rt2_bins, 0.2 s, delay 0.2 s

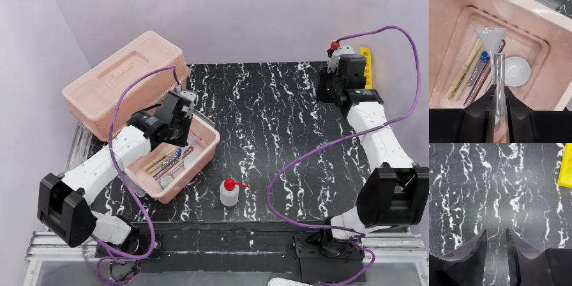R 428 -302 226, 81 1 -59, 0 -100 -1, 23. L 294 140 170, 58 -15 -80, -29 -96 -3, 10. Camera -176 11 941, 50 3 -86, 1 -100 -3

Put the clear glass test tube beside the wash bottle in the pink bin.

0 128 128 128 128 128 128 191 128 135 115 129 129 125 255
